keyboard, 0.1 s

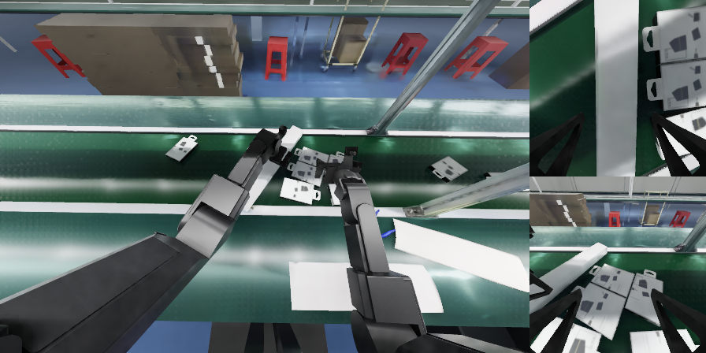R 251 448 330, 0 37 93, 100 0 0, 99. L 44 517 399, 19 94 30, 85 0 -52, 99. Base. Camera 588, 0 86 51, 100 0 0

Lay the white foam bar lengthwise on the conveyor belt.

L> a1 f2
